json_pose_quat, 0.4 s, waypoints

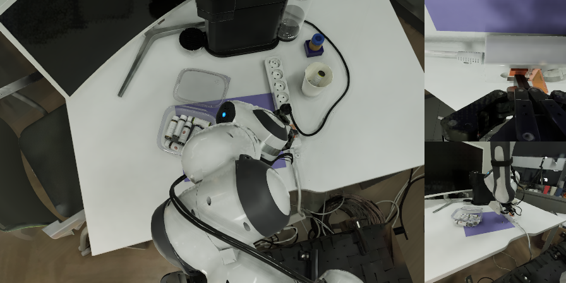R 479 -171 54, -4 -66 -75, 100 -6 0, 0. Camera 182 156 1163, 28 -6 -96, -22 -97 0
{"arm": {"position": [0.479, -0.171, 0.054], "rotation": [0.243, 0.682, 0.641, -0.255], "gripper": 0.000}}

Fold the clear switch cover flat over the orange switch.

{"arm": {"position": [0.499, -0.132, 0.091], "rotation": [0.241, 0.684, 0.638, -0.257]}}
